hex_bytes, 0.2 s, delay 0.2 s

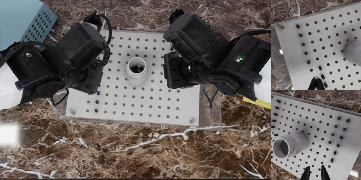R 69 754 260, -34 89 30, 93 28 23, 17. L -105 778 267, 22 91 36, 93 -9 -34, 5. Camera 875, -1 96 27, 100 1 0

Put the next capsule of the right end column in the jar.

7798578E87597AA7E1D0788495D83C6B27727B1FC8
